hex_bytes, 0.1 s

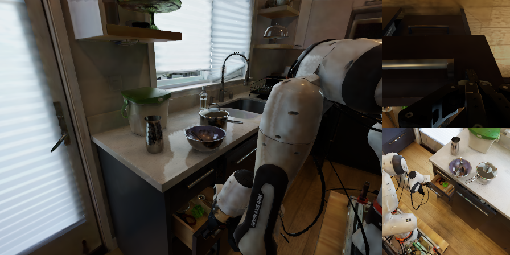R 61 628 506, -27 93 26, -70 0 -72, 0. Camera 417, 0 36 93, 100 0 0

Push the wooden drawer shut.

7628058568017AA7FCFFD
